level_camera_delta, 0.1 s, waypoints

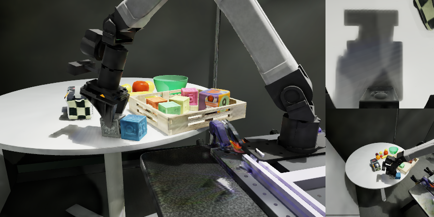R -134 238 654, -31 95 9, 29 1 96, 44. Camera 278, 0 29 96, 100 0 0

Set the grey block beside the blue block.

R500499501502500500530
